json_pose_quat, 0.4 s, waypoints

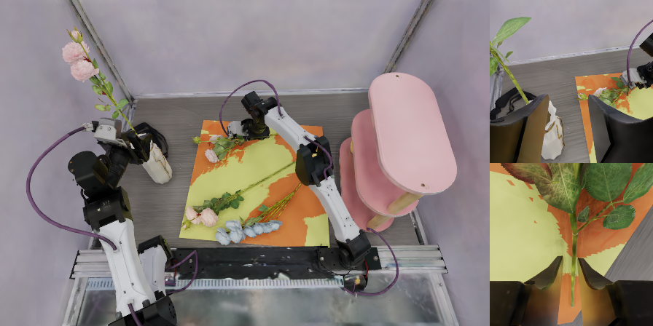R 486 -31 39, 21 20 -96, 95 19 25, 17. L 277 316 358, 98 -21 -3, -21 -98 1, 43. Camera -156 13 955, 49 2 -87, -1 -100 -3
{"right": {"position": [0.486, -0.031, 0.039], "rotation": [0.021, 0.621, 0.770, 0.144], "gripper": 0.017}, "left": {"position": [0.277, 0.316, 0.358], "rotation": [0.078, 0.714, -0.075, 0.692], "gripper": 0.043}}

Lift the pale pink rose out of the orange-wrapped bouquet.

{"right": {"position": [0.496, -0.022, 0.012], "rotation": [0.021, 0.620, 0.769, 0.154]}, "left": {"rotation": [0.078, 0.714, -0.074, 0.692], "gripper": 0.042}}
